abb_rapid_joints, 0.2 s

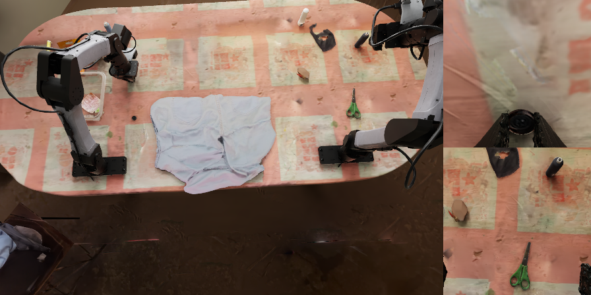R joints -13 78 99 -84 -5 -12, 280 -507 311, 46 -1 -89, 1 -100 1, 94. L joints -16 119 82 -53 0 -10, 363 360 13, -1 0 -100, -12 -99 0, 19. Camera -209 4 1010, 25 0 -97, -5 -100 -1
T_ROB_R: MoveAbsJ [-12.6,77.8,98.7,-83.6,-5.1,-12.5], vmax, fine, tool0;
T_ROB_R: g_MoveTo 94.0;
T_ROB_L: MoveAbsJ [-16.2,118.8,81.9,-53.2,0.0,-9.7], vmax, fine, tool0;
T_ROB_L: g_MoveTo 18.7;

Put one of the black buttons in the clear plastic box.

T_ROB_L: MoveAbsJ [-14.9,108.7,83.6,-59.9,0.2,-11.5], vmax, fine, tool0;
T_ROB_L: g_MoveTo 13.1;
